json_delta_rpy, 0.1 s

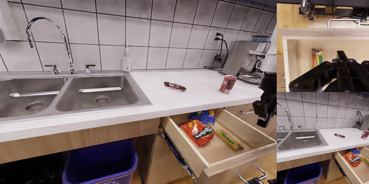R 317 -31 231, -16 -3 -99, -7 100 -2, 0. Camera 146 456 462, 86 -25 -44, -25 -97 6

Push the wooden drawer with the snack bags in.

{}
